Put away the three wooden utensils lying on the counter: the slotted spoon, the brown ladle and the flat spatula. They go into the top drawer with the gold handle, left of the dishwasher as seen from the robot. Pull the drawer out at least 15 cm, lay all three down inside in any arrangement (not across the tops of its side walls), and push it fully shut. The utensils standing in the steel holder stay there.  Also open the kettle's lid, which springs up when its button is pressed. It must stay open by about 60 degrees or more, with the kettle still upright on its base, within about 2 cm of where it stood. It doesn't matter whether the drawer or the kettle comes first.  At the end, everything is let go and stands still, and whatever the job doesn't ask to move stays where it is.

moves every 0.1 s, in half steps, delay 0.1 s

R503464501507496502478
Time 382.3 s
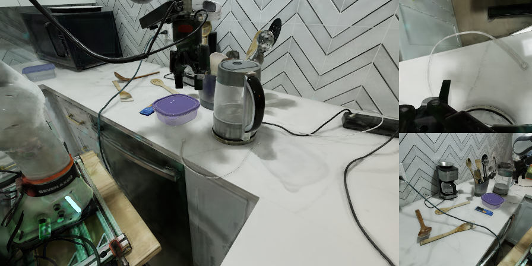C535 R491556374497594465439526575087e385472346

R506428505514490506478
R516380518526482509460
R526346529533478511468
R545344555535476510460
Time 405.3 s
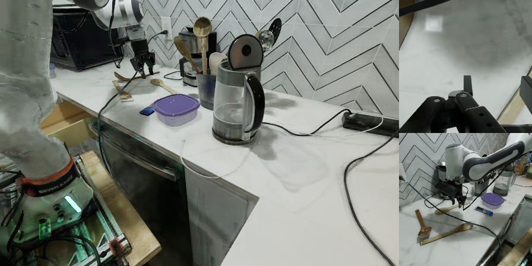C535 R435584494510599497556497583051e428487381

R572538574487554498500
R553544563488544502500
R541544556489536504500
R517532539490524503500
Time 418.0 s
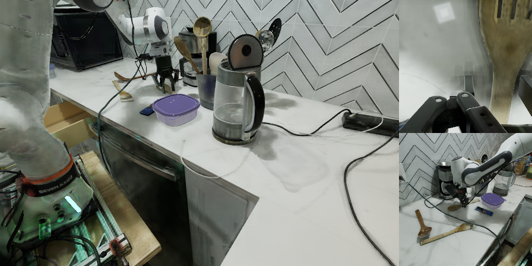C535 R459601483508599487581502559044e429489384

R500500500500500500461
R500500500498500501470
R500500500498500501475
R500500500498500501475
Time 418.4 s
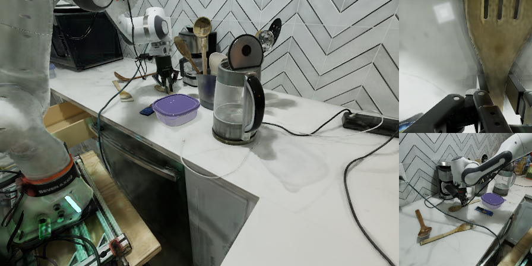C535 R459601483508599487581501559025e428489384

R500500500498500501475
hold
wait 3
R499478503
R499458504
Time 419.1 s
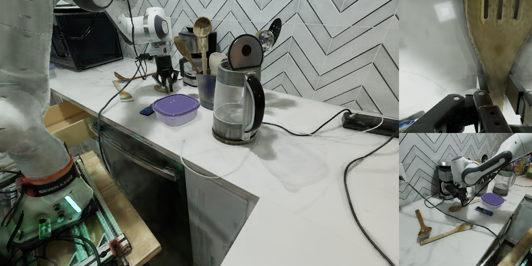C535 R459601482508599486581502559025e428489384

R499426504
R503402501
R504420499
R505448496
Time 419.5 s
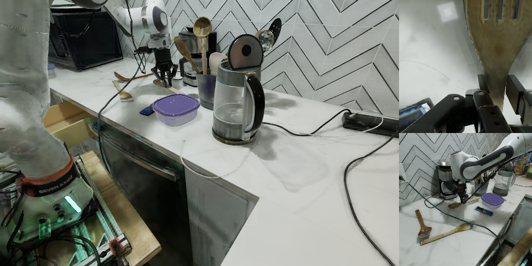C535 R458592484506599486581503559025e426487383

R505478494
R505498494
R505502494
R503502495
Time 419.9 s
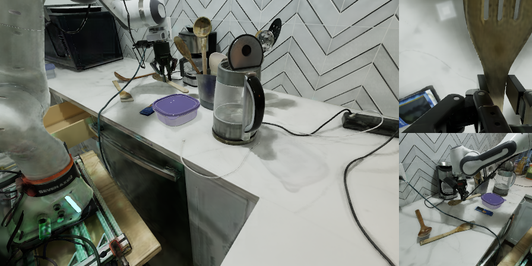C535 R458587483507599486581502559025e424486382

R501502497
hold
hold
hold
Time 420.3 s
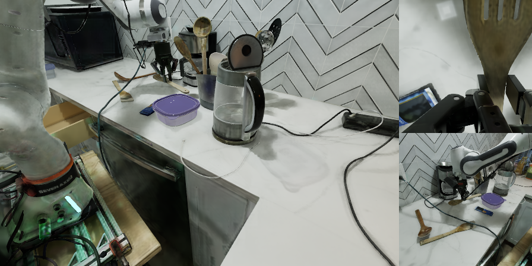C535 R459587483507599486581503559025e424486382

hold
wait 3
R491492511509488503490
R479486521514476506490
R456470527518464511490
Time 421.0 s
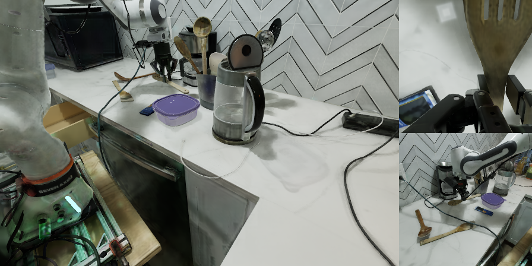C535 R458587483507599487580503560025e424486382

R439458526518456511490
R412448528514452512490
R395442527511452509490
R371444528504452507490
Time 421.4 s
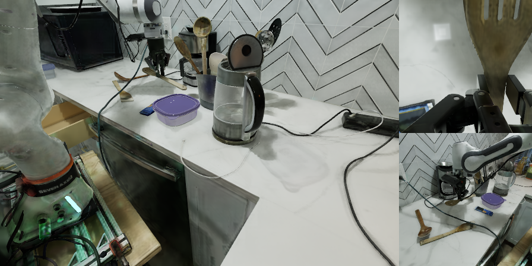C535 R447581489499600498564502577025e421483379

R357448531499454504490
R341456529494456500490
R332460532489458497490e467506540
R324464535486460494490e473514555
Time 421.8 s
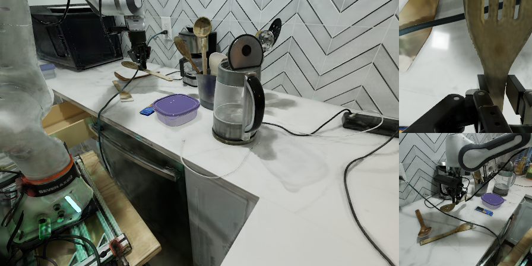C535 R424574494497600499544502590025e415481379

R325464537485460492490
R329470535487462492490
R333478536487466492490
R333486530489470497490
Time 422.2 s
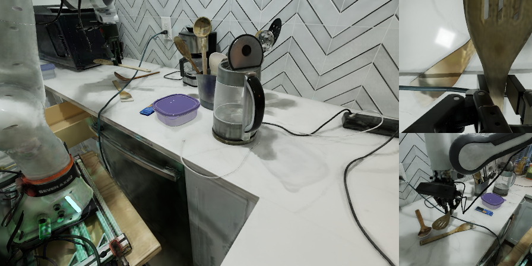C535 R394569497502600493522507597025e409482386

R332492526488474502490
R330492514490478507490
R329492504493482511490e472538565
R328490487495486516490e470524545
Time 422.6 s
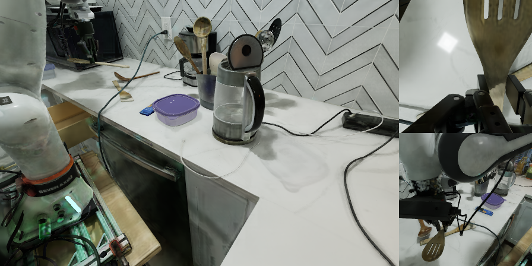C535 R368566498502599489507510599025e405485393

R326488473495490523490
R324488453493498532490
R323490445496502539490
R330502428497506545490
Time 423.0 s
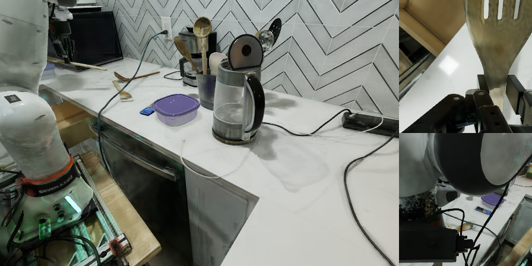C535 R337564492490599487495512599025e401486396

R338512413497510545490e488468449
R359526400499514542490e478456425
R378538394503514537490
R405558398510514524490
